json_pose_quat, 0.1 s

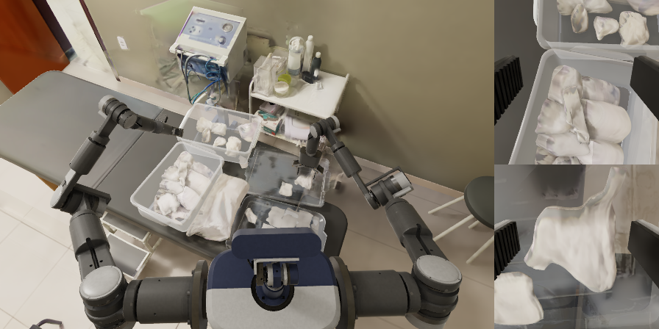R 607 -234 69, 1 -4 -100, -38 -92 3, 75. L 662 344 352, 55 -15 -82, -28 -96 -1, 73. Camera -134 47 1276, 56 0 -83, -3 -100 -2
{"right": {"position": [0.607, -0.234, 0.069], "rotation": [0.019, 0.981, -0.194, 0.011], "gripper": 0.075}, "left": {"position": [0.662, 0.344, 0.352], "rotation": [0.039, 0.945, -0.134, 0.297], "gripper": 0.073}}

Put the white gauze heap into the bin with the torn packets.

{"right": {"position": [0.604, -0.232, 0.054], "rotation": [0.020, 0.981, -0.194, 0.008]}, "left": {"position": [0.663, 0.343, 0.350], "rotation": [0.039, 0.945, -0.134, 0.296], "gripper": 0.075}}
